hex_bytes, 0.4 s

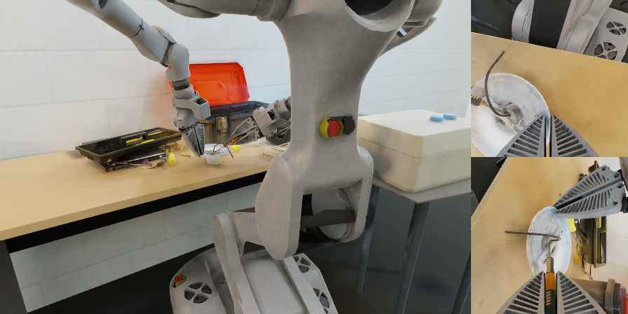R -4 319 1073, -76 57 32, -49 -82 30, 14. L -127 347 1015, 17 97 17, -68 24 -70, 6. Camera 406, 0 34 94, 100 0 0

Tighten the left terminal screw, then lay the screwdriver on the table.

812813805800800800FFF800800800800800800FFF
